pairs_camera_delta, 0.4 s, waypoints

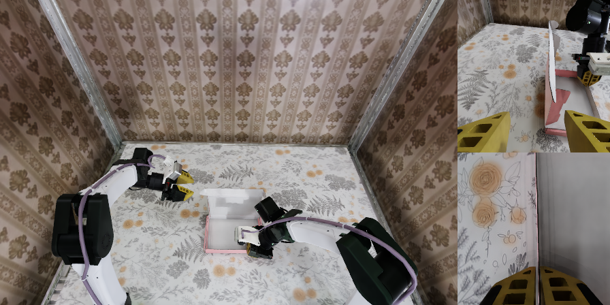R 72 337 818, -50 62 60, 2 -68 73, 1. L -132 117 813, 94 19 27, 8 67 -74, 44. Camera 856, 0 -67 -74

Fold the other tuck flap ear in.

R: position x=+0 y=+0 z=+0 grip=-1 | L: position x=+0 y=+17 z=-10 rotation rx=-9.9 ry=+7.2 rz=+1.1 grip=+1
